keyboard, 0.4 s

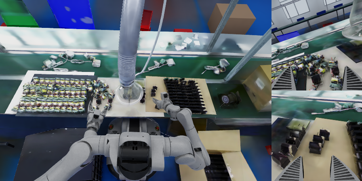R 206 1176 689, -21 67 71, 96 1 26, 67. L -246 1060 559, 1 36 93, 95 30 -12, 119. Camera 1245, 2 84 54, 100 -2 0

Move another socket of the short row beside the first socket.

R> a10 w18 e11 l1
